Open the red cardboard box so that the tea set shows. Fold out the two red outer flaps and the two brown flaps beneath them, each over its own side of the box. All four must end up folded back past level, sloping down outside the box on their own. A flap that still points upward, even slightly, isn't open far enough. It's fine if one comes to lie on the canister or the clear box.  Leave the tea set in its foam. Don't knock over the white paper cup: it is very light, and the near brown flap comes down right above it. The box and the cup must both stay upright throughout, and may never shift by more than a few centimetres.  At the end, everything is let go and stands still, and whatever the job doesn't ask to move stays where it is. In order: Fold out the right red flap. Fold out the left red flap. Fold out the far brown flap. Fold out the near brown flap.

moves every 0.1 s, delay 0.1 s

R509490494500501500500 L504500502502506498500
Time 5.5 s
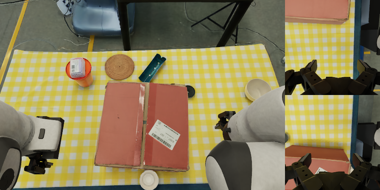C568 R557646272501600499501499400085e559560155 L432648269499600498501498400085e436560152

R519480488500502500500 L508499505504512496500
R522477485 L510499505505514495500
R529470480501503500500 L514500506505516493500
R533468476 L517501505506518491500
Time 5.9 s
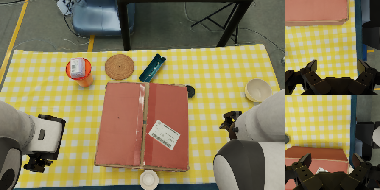C568 R560642271499600499498499400085e559561153 L433647270500600500492500400085e435560152

R532470476501502499500 L517501504505517491500
R533469475500502499500 L519502504505517490500
R534469475500502498500 L520503504506517490500
R533470476500502498500 L520503504506517491500
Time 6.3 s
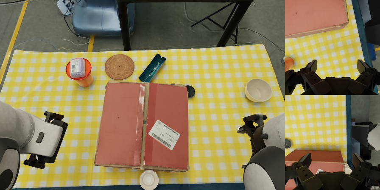C568 R569633266498600500494500400085e558565146 L437647273506600504476506403085e431560152

R525479482 L523503506507520490500
R516488487 L527503508507522489500
R509496491 L531503511507524488500
R506500493498498498500 L534503512507525488500
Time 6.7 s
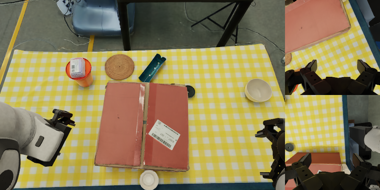C568 R575627262498600502492502400085e557567143 L442646276514599509458514410085e427560153

R505501495 L536504515507526488500
R503500497 L538506518507526488500
R502500498 L539507521507526489500
L540508523506525489500
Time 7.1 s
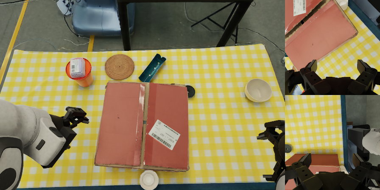C568 R576627261500600500493500400085e557567143 L452645280527595513439527426085e421560156

L542507526506525490500
L544505529506525490500
L545505532506525491500
L546505533506525491500
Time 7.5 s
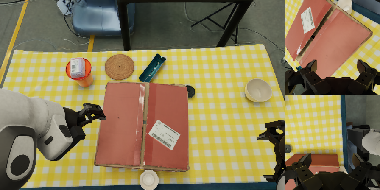C568 R576627261500600500493500400085e557567143 L464645285540591512426540446085e417557164

L534506527504518494500
L534507528504517494500
L536506528504518494500
L532505525504516494500
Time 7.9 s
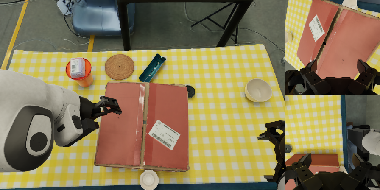C568 R576627261500600500493500400085e557567143 L475645292548587508420548464085e417555176

L535505527504516494500
L539506529504517494500
L536506527504516495500
L538512528503516495500
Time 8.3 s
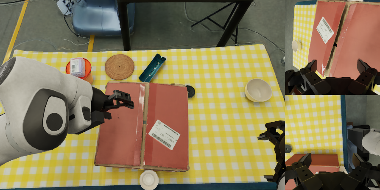C568 R576627261500600500493500400085e557567143 L485645298555584505418554480085e421553186

L538517527503515496500
L537520527503514496500
L528519522502511497500
L524519520501509498500
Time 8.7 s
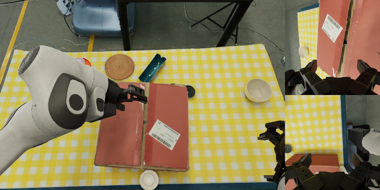C568 R576627261500600500493500400085e557567143 L495647304559581501419559494085e429553196

L519518517500507498500
L517516515500506497500
L515514513500505498500
L513513511500505498500
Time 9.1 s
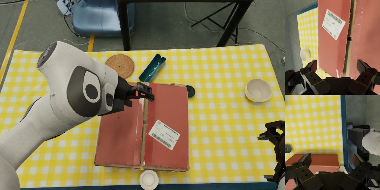C568 R576627261500600500493500400085e557567143 L500652308560580499420560500085e436554203

L512512510500504498500
L512511509500504498500
L511511509500503498500
L511511508500503498500
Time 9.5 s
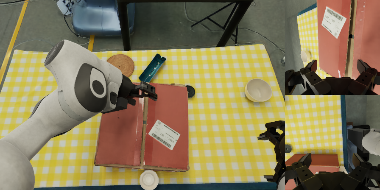C568 R576627261500600500493500400085e557567143 L503654309560580497420560503085e439554206

L510510508500503498500
L508508506
L506507505
L505505504
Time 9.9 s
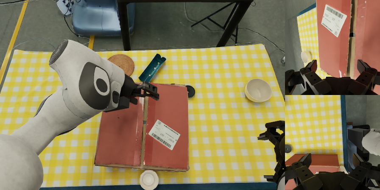C568 R576627261500600500493500400085e557567143 L504655310561580497421561505085e441555207

L505505504
L505505504
L504505504
L502505503
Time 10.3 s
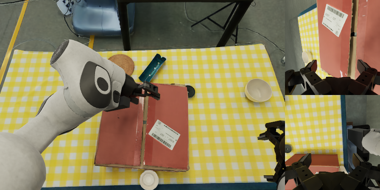C568 R576627261500600500493500400085e557567143 L505655311561579496421562505085e442555208

L501503502
hold
hold
L499497499
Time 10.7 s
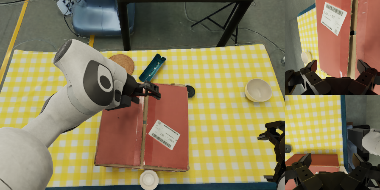C568 R576627261500600500493500400085e557567143 L505657312561579496421561505085e443556210

L499498499
L499498498
L500498498
L500498498
L500498498
L500498498
L500498498
L500498498
L500498498
L500498498
L500499498
L499499498
L499500498
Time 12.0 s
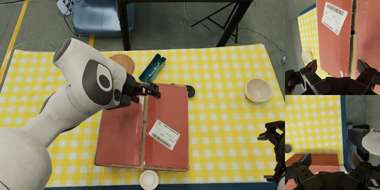C568 R576627261500600500493500400085e557567143 L505656312562579496422562506085e443556210

L499501498
L499502498
L499502498
hold
hold
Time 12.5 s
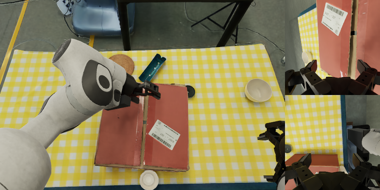C568 R576627261500600500493500400085e557567143 L505656312562579496422562505085e443556210

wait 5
L501507501
L503513500500498501500
L504518501
L506521502
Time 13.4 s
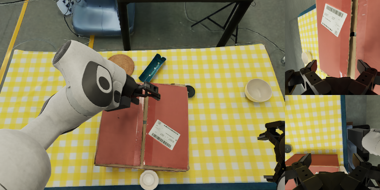C568 R576627261500600500493500400085e557567143 L505657311562579496421562505085e443556209

L508521503
L509522505
L510521507
L511520508
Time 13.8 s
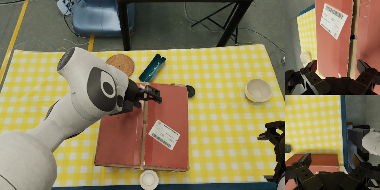C568 R576627261500600500493500400085e557567143 L507661309562578496422562503085e444556210

L512517508
L514514508
L515511508
L516509509
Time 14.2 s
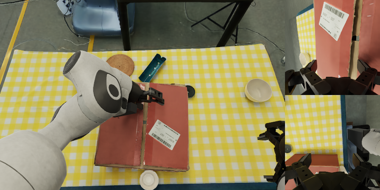C568 R576627261500600500493500400085e557567143 L509664309562579496421562503085e445556211

L517507510501499499500
L519506510
L519500510501500499500
L518493511501500498500
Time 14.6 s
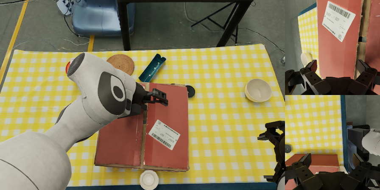C568 R576627261500600500493500400085e557567143 L513663308563578496422563503085e446556211

L520480511
L523468510
L532455507
L539445503
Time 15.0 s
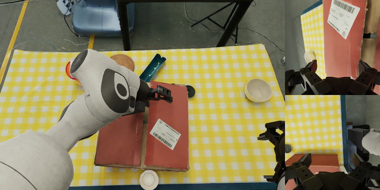C568 R576627261500600500493500400085e557567143 L517658310564576498424565504085e446556210

L549444499499500502500
L556447498499501505500
L556463498499501506500
L554478499499501508500
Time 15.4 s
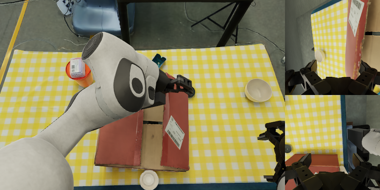C568 R576627261500600500493500400085e557567143 L531641309565576498425565504085e446555207

L550491502499500508500
L536502507499500508500
L538508510500500509500
L541512511500500509500
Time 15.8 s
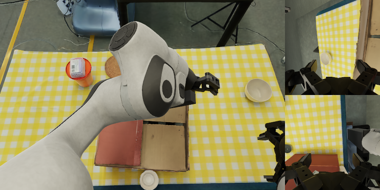C568 R576627261500600500493500400085e557567143 L545634306563577497423563504085e449556208

L548511510500499510500
L541511510500499509500
L542517510501499509500
L542523511501499510500
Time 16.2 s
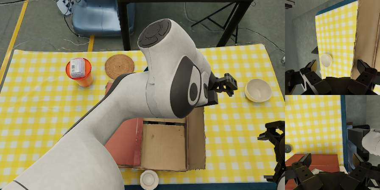C568 R576627261500600500493500400085e557567143 L556635305559580496420559504085e456559211

L544528511502499511500
L537525512502499510500
L538529512502499511500
L537534512502499513500
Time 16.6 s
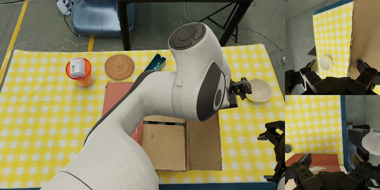C568 R576627261500600500493500400085e557567143 L566640305554584496416554504085e463562214

L534534512502499513500
L511529511502499518500
L486523510502499523500
L480514510502499519500
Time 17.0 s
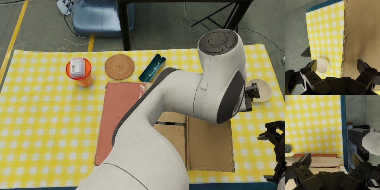C568 R576627261500600500493500400085e557567143 L573648305544590497410544505085e470567217

L468506511502498517500
L461504510503499517500
L456504506502499517500
L452503503502499517500
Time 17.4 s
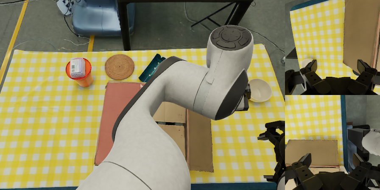C568 R576627261500600500493500400085e557567143 L564650307530595498405530506085e471567217

L448503500502498517500
L446504498502498517500
L443504497502498518500
L443504497502498519500
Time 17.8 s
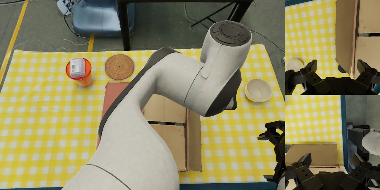C568 R576627261500600500493500400085e557567143 L551650307516599499401516506085e468565216

L442504497502498520500
L457503498502498515500
L457505498502499516500
L455508499503499519500
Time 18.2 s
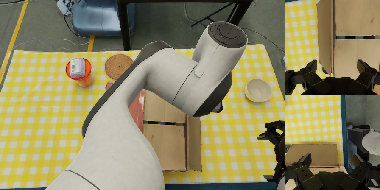C568 R576627261500600500493500400085e557567143 L537650306501600499400502506085e464563214

L452509499503499521500
L450511500503498522500
L448512500503498523500
L451512501503498521500
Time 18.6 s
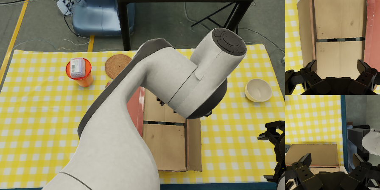C568 R576627261500600500493500400085e557567143 L525653305484599499401484506085e463562213

L451514501504498522500
L453514501504499522500
L457514502504499521500
L469510502504499516500
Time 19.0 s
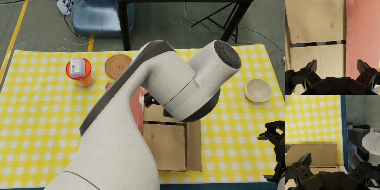C568 R576627261500600500493500400085e557567143 L512657304466594500406466506085e464562213

L474509504504499514500
L476508506504499513500
L477508507504499513500
L479507507504499513500
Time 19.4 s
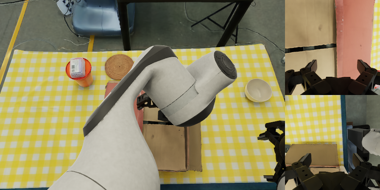C568 R576627261500600500493500400085e557567143 L505660303457590500410457507085e464562213

L482507507504499512500
L485506508504499511500
L486506508504499511500
L486506509504499510500
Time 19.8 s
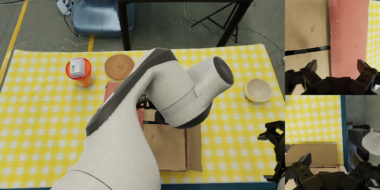C568 R576627261500600500493500400085e557567143 L501662302451587500413451507085e464562213

L486506509504499510500
L488505509504499509500
L491503509504498508500
L493501509504499507500
